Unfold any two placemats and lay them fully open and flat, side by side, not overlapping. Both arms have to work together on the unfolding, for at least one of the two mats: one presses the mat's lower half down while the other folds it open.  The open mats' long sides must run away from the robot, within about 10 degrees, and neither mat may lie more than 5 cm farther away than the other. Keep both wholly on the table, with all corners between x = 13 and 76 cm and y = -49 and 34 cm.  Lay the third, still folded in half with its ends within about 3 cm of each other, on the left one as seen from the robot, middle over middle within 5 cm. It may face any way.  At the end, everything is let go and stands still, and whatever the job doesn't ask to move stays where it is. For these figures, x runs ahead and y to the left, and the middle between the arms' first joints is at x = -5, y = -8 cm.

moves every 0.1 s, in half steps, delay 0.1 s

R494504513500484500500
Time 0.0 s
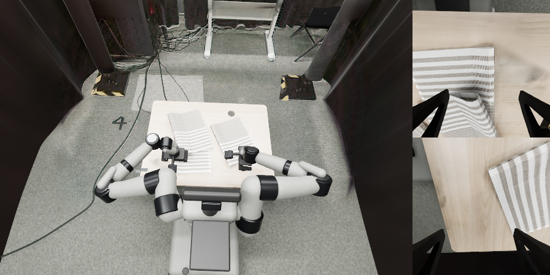C562 R560794366501600500505500600089e612706311 L468794368500600498400500503089e407736310

R489510522498468499500 L497502503
R489510530498462499500 L497502503
R488506532500462500500
R489508530501462498500e488492517
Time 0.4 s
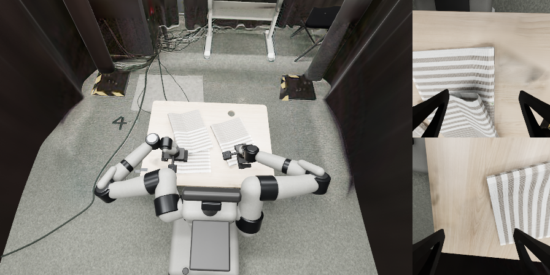C562 R557796370500600500483500599089e611706313 L468794368500600498400500503089e407736310

R487508529501460498500e487494521
R486506533500460500500
R487504536500462500500
R490508532501462498500
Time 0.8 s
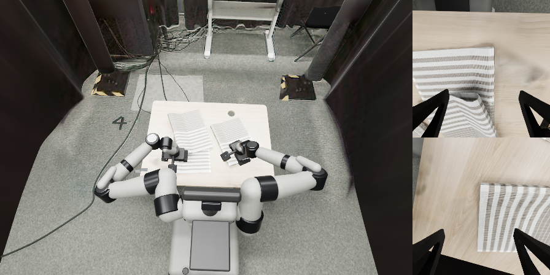C562 R554797376500600500456500590089e609706317 L468794368500600498400500503089e407736310

R487510529501462498500
R487510529500462500500
R487510529500462500500
R489512530499462497500
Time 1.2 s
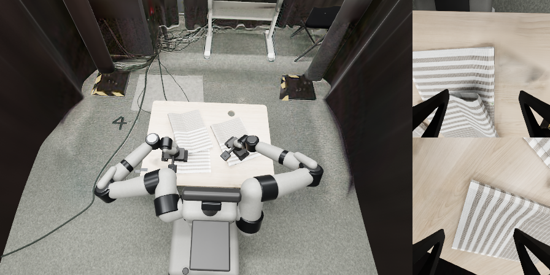C562 R551798383500600501432499573089e607708322 L468794368500600498400500503089e407736310

R485514527498462499500
R485514527498462499500
R487514527498462499500
R485514527498462499500
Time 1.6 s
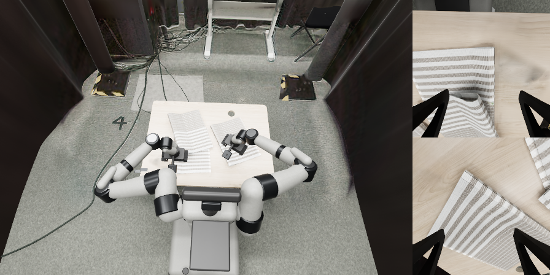C562 R548800389499600501414499551089e604712327 L468794368500600498400500503089e407736310

R485514527498460499500
R484516526498460499500
R483514528500462500500
R482514526500462500500
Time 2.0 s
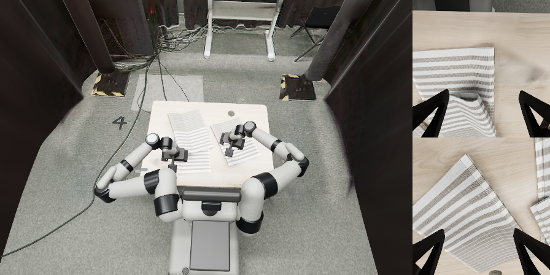C562 R546801395501600501403500525089e599716334 L468794368500600498400500503089e407736310

R482514526500462500500
R481516528497462501500
R481516528497462501500
R485512514499478502500
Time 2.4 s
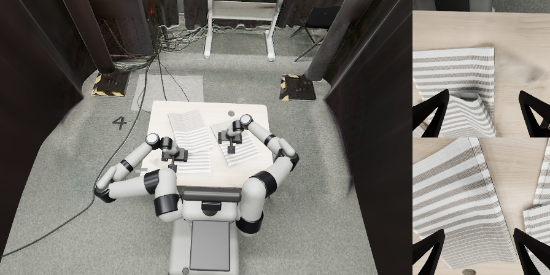C562 R543803401501600501400501496089e591720341 L468794368500600498400500503089e407736310

R484510510499480502500
R491512514498476499500
R488512517498478499500
R488510505497488501500
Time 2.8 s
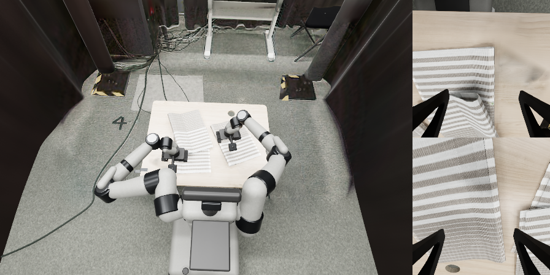C562 R541804405501600501402501480089e586724345 L468794368500600498400500503089e407736310

R491510501497490501500
R497510503498488499500
R496510507500488500500
R492510504497486501500
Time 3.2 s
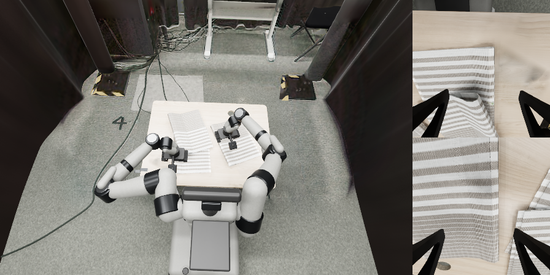C562 R539804407501600501404501471089e582726347 L468794368500600498400500503089e407736310

R496510505497488501500
R494510505497488501500e481500509
R496510499497494501500e487494507
R501506496
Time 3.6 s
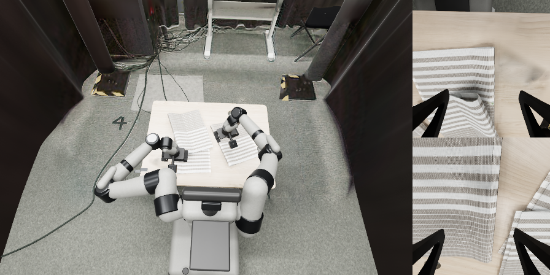C562 R538806408499600500407499463089e578728349 L468794368500600498400500503089e407736310

R503496505
R503498503
hold
hold
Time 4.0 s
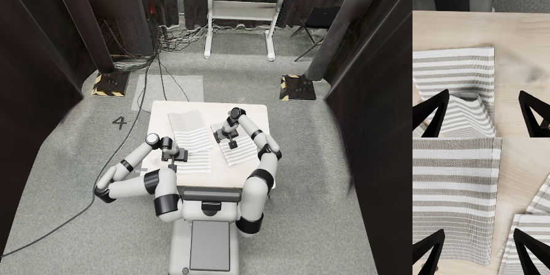C562 R538807408499600500407499462089e578728349 L468794368500600498400500503089e407736310

hold
R506528508
R507556513
R499578497
R493588481494498500500e470532503
R490558486e475506505
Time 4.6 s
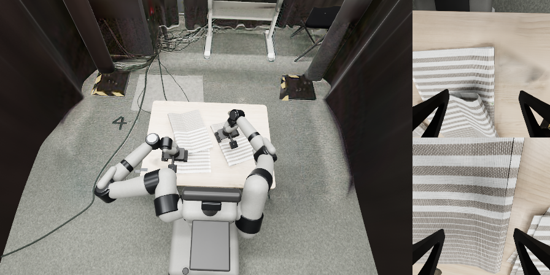C562 R540816411501600501407501463089e574734350 L468794368500600498400500503089e407736310

R494526500
R495500511504500501460
R495500503499500502460
R500502500499500502460
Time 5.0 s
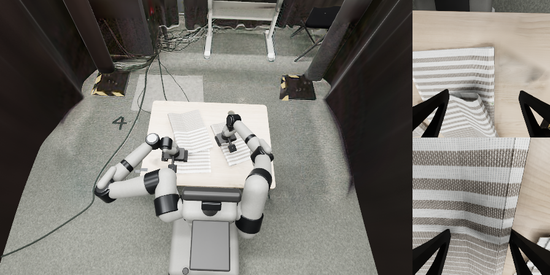C562 R539822409501600500407500462064e572735350 L468794368500600498400500503089e407736310

R500500500500500500460
R501502498500500500460
R499508496500500500477
R500514492498500499487
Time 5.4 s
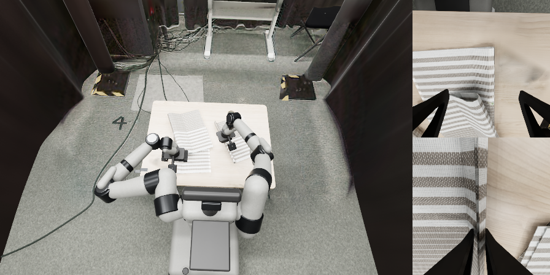C562 R539819412500600502407500462013e571734350 L468794368500600498400500503089e407736310

R502516488498500499489
R502516488496500501490
R502516488496500501490
R505516489496500499490
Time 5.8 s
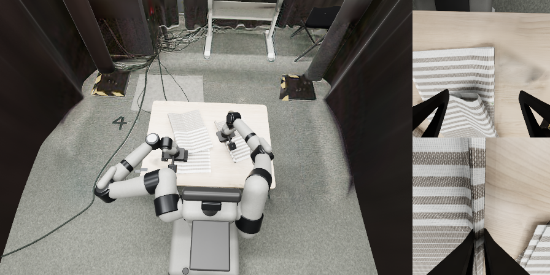C562 R539819412500600502407500462011e572734350 L468794368500600498400500503089e407736310

R506482487
R507448490
R512418495e525430501
R514402510e518414503
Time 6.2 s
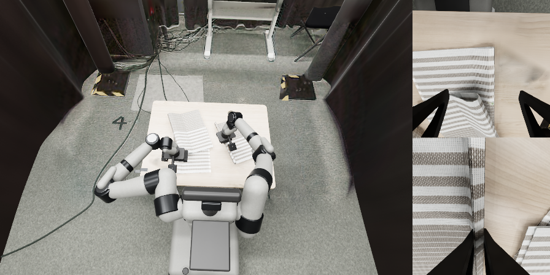C562 R539815408499600498407498463011e573731350 L468794368500600498400500503089e407736310

R514384521506500500490
R515382519
R517386507
R516386503e499410489
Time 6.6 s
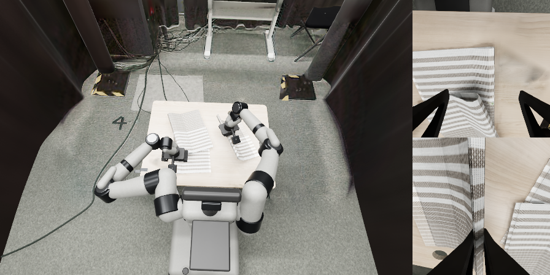C562 R541795410499600499407499463011e576715350 L468794368500600498400500503089e407736310

R520386498503512499490e496396480
R520382496503524499490
R532384497505534497490
R534386492507536498490
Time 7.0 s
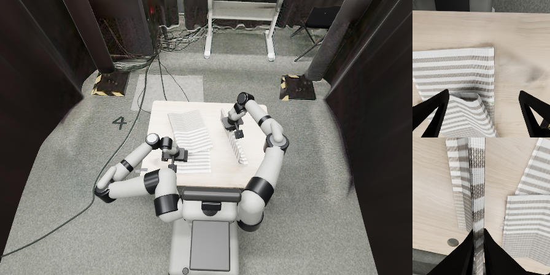C562 R544775407499600497404499473011e576697346 L468794368500600498400500503089e407736310

R522426496506520500490
R508464507504506499490
R499494502
R497504497
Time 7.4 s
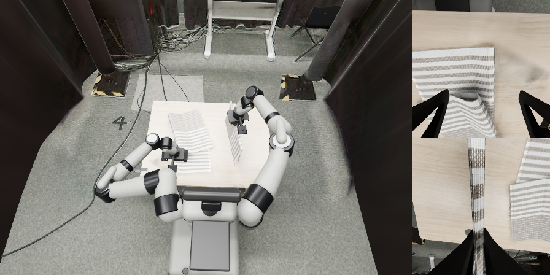C562 R549762407500600501401500486011e576686340 L468794368500600498400500503089e407736310

R496500499
R495500496
R496500499
hold
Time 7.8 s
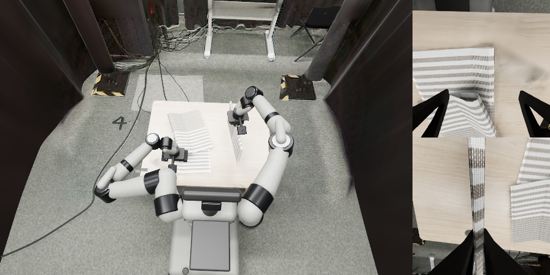C562 R548762407500600500401500486011e576686340 L468794368500600498400500503089e407736310

hold
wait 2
R504500489500508500490
R507498477500516500490
R515494473503520499490 Le496472507
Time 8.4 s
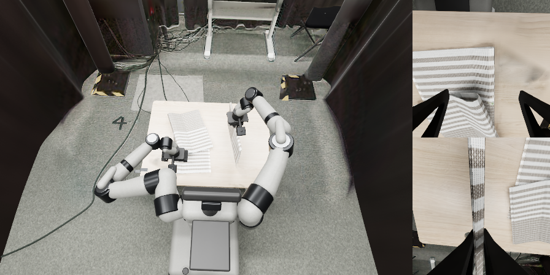C562 R548765404500600498401500489011e577685339 L468794368500600498400500503089e407735311

R516482482504520499490 Le495462509
R509484490504512501490 L494496505
R510490486502512501490 L496498507
R511492478502518501490
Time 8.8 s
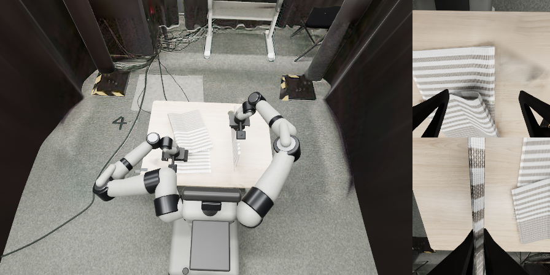C562 R550764400500600499400500500011e580681334 L468794368500600499400500503089e407731312

R514490475503520499490 Le498462508
R515488479503520499490 Le497456510
R510488488502512501490 L494492506
R509490486502512501490 L499496504
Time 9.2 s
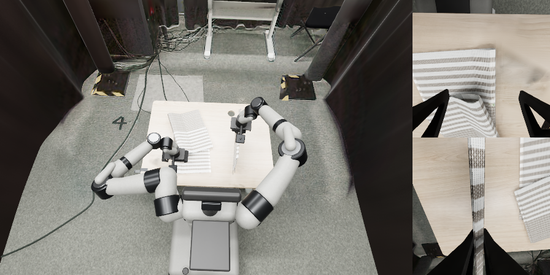C562 R552763395500600499401500513011e583677329 L468794368500600498400500503089e407728312

R510492480502518501490 L502506494
R512492474503520499490 L502504494
R515490478503522499490 L499502496e501470504
R510490488502514501490 Le500468506
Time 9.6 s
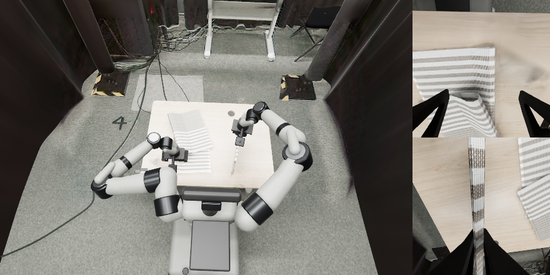C562 R554763390500600499403500524011e585675324 L468794368501600498400501503089e406727313

R510490488502512501490 L496494505
R510492480502518501490
R513492473502520501490 L501502496
R513490477504520499490 L501502498
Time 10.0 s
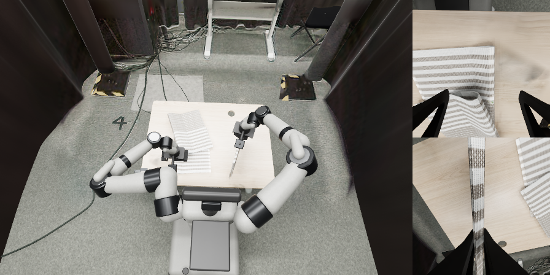C562 R555763386500600499406500535011e587673319 L468793368500600499400500503089e407724313

R510490488503512499490 L501504498
R509490486502512501490 Le503480505
R508494480502518501490 Le503478505
R512492474502522501490 L498494506
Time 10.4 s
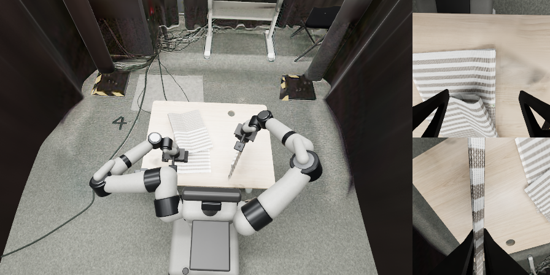C562 R557763382500600499411500545011e588671314 L468795367501600497400501503089e407722314

R511492476502520501490 L499498504
R508490488502512501490 L501502496
R509492486503512499490
R510494480503518499490
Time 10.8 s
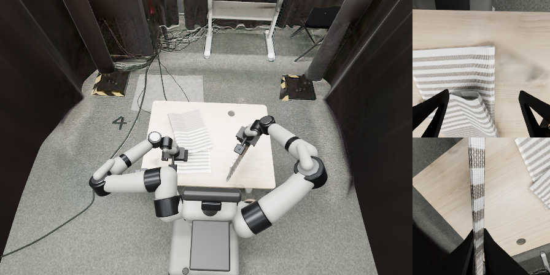C562 R559762378500600499416500555011e590669308 L468794368500600499400500503089e407721314

R511492472502520501490
R511490476502522501490 Le503484503
R508490488502514501490e517504472 Le503482503
R509492486502512501490e519506472 L499496504
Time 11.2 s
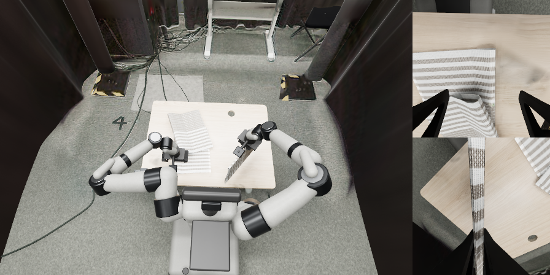C562 R560762372500600499424501565011e591668302 L468794367501600498400501503089e407720314

R510494482504516501490
R515500471500520500490
R511492476502520501490
R505488489504512499491
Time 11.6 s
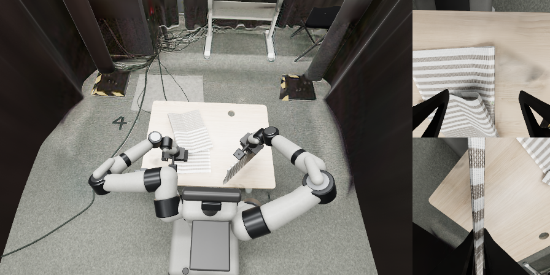C562 R562762368500600499432501573011e594669296 L468794368500600499400500503089e407719314

R507494483503514499490
R509496478502520501490e519512466
R512494474502522501490e523516459 Le503484503
R512494481502520501491 Le503482503
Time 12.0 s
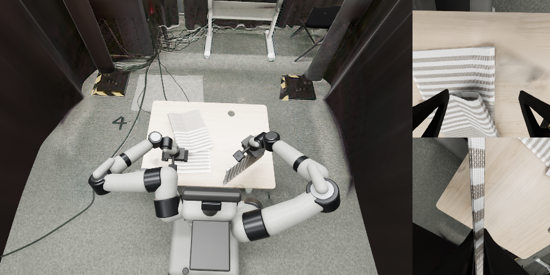C562 R563761364500600500441500581011e596669290 L468794368501600498400501503089e407718314

R513500479500524500491 L500494506
R512502474500528500490 L501496504
R508496480502524501491 L501502496
R509502484504528501491e515518471
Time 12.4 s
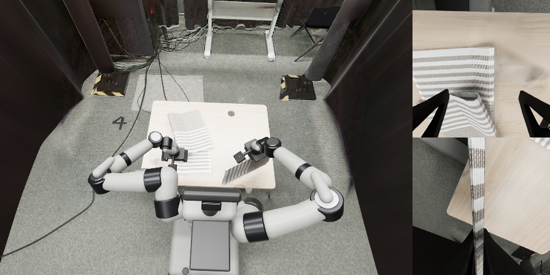C562 R566762359500600499456501590011e598671284 L468794368500600498400500503089e408717315

R511510485504534501491e517520478
R509512486500524500491
R507518498500520500491
R500522513502520501491
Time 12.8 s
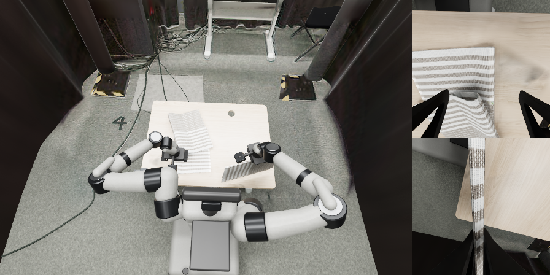C562 R568763356501600500474500597011e600673281 L468794368500600498400500503089e408716315

R499526516502522501491 Le503486503
R498520514500516500491 Le505486504
R499518516500510500491 L502494507
R501518523502508501491e509510532 L503498505
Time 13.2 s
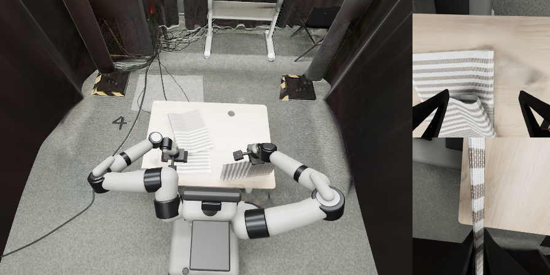C562 R567768358500600499486501599011e600673287 L468794368500600498400500502089e408715315

R503522524502508501491e508512534 L503504497
R504526520502508501491
R507526519501510498491
R502522521500508500491
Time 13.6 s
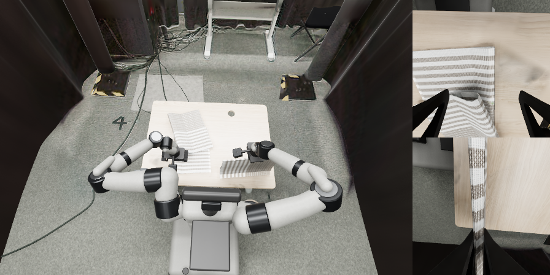C562 R568772362500600500492500600011e601675293 L468794368500600498400500503089e408715315

R500518521502506501491 Le503486503
R502518521 Le503486503
R501520523500504500491 L498494506
R502520526 L499496504
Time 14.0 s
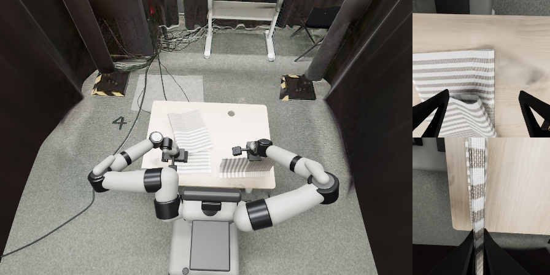C562 R568776365500600500495500600010e600676299 L468794368500600498400500502089e409713315

R501520523503504499491 L499502496
R501520523 L499502496
R501520525502504501491
R501522523
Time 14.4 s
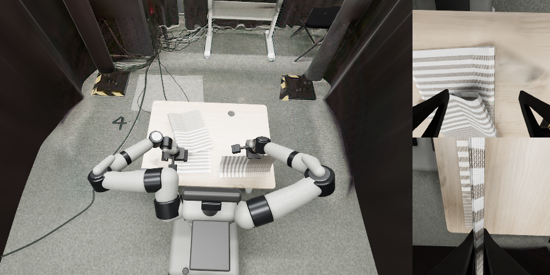C562 R568780370501600500497500600010e600678305 L468794368500600498400500502089e409713316

R502524521500504500491
R502522521
R501520523500504500491
R501520525
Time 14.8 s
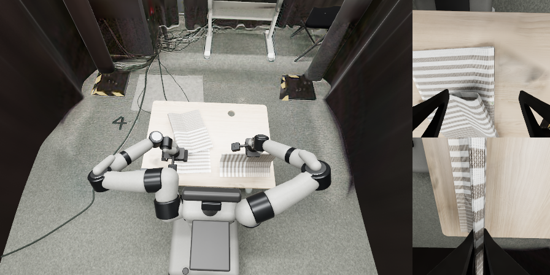C562 R568784374500600500499500600010e599681311 L468794368500600498400500502089e409713316

R501522525
R501522523502504501491 Le503488503
R501522523 Le505486504
R501522523 L502496507
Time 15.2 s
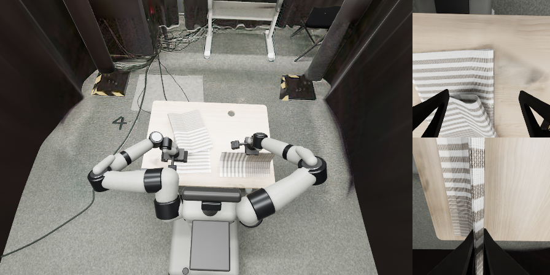C562 R568788378500600500501500600010e599684316 L468794367500600497400500503089e409712316

R501522523 L503496505
R501522523
R501522525
R499522525
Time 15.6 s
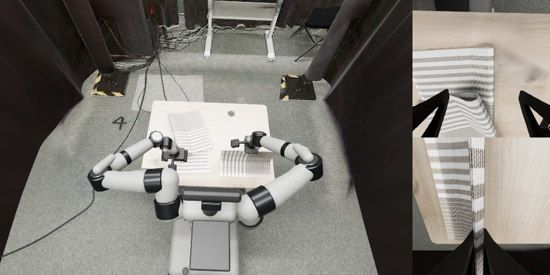C562 R569793382500600499503501600010e598687321 L468794368500600498400500502089e409711316

R499522525
R499520525
R501520525
R500522527
